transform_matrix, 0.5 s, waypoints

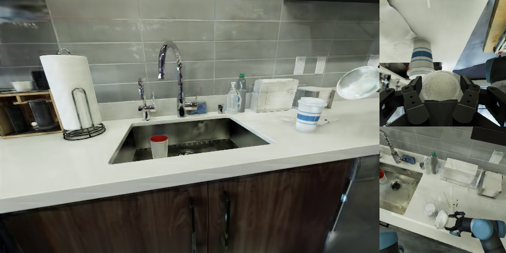R 331 -284 169, 23 80 -55, -96 28 1, 62. Camera 135 530 239, 84 -43 -33, -47 -88 -4
matrix: -0.161 -0.959 0.231 0.331 -0.524 0.282 0.804 -0.284 -0.836 0.008 -0.548 0.169; gripper: 0.062

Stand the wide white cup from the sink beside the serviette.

matrix: -0.147 -0.958 0.245 0.328 -0.483 0.286 0.828 -0.346 -0.863 0.003 -0.505 0.086; gripper: 0.048
